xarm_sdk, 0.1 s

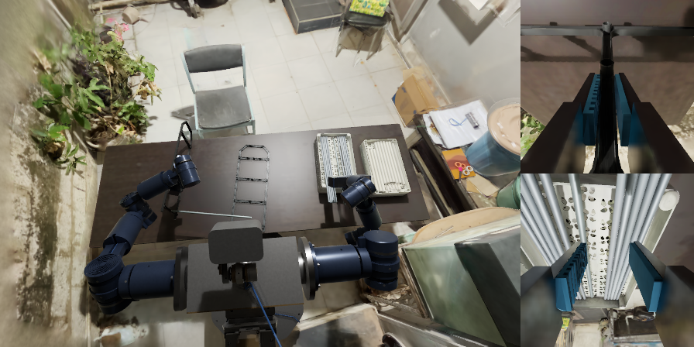R 378 -447 170, 42 -1 -91, 2 100 0, 32. L 416 339 176, 6 40 -91, -99 16 1, 11. Camera 1 -48 1277, 37 -2 -93, -8 -100 -1
right.set_servo_cartesian([377.5, -447.4, 169.5, -180.0, 25.1, 178.8])
right.set_gripper_position(295)
left.set_servo_cartesian([416.3, 339.0, 175.5, 179.5, 23.9, -99.4])
left.set_gripper_position(103)

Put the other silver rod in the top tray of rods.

right.set_servo_cartesian([372.6, -423.7, 183.5, -180.6, 25.1, 181.2])
right.set_gripper_position(367)
left.set_servo_cartesian([415.9, 341.1, 176.5, 179.8, 24.0, -98.9])
left.set_gripper_position(0)
